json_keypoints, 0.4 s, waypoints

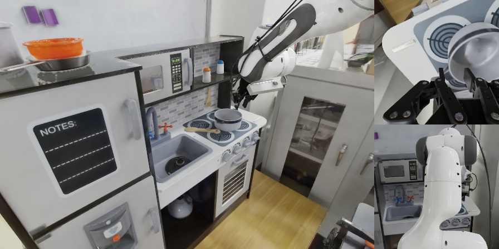R 681 -264 95, 31 -14 -94, 41 91 0, 37. Camera 238 455 458, 65 -58 -49, -68 -74 -3
{"arm": {"points": [644.2, -247.1, 208.3, 669.4, -290.4, 95.6, 693.0, -238.5, 95.3]}}

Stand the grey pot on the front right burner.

{"arm": {"points": [645.5, -249.3, 177.0, 670.6, -293.2, 64.6, 694.5, -242.1, 64.2]}}
